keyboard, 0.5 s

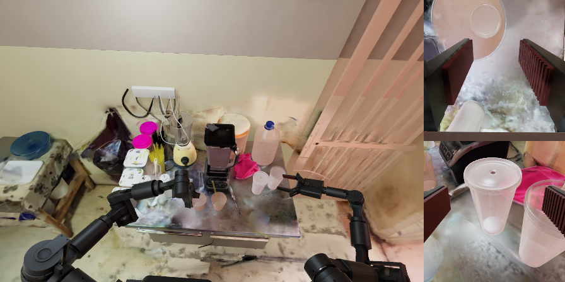R 411 1026 630, -77 43 48, 52 -2 85, 83. L -92 1084 534, 6 99 15, -22 16 -96, 45. Camera 1228, 1 74 68, 100 -2 0

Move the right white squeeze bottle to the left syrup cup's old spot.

R> z2 L> a89 r51 w74 k6 q8 l5 z32
